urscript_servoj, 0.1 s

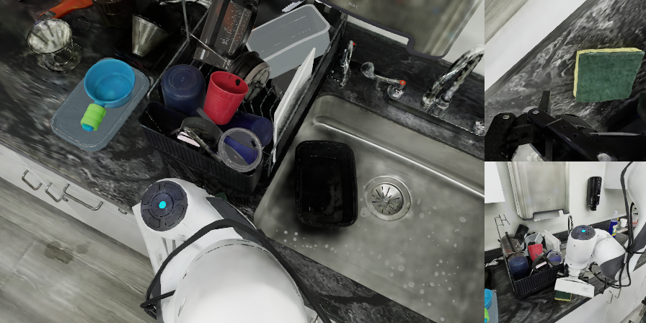R joints 18 17 8 -138 -45 162 117, 468 236 63, 26 -8 -96, 76 63 15, 84. Camera 220 101 1000, 38 12 -92, 32 -95 0
servoj([0.3088, 0.2995, 0.1432, -2.4170, -0.7895, 2.8274, 2.0498])
rq_move(0)

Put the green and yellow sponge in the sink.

servoj([0.3124, 0.3030, 0.1438, -2.4118, -0.7879, 2.8259, 2.0523])
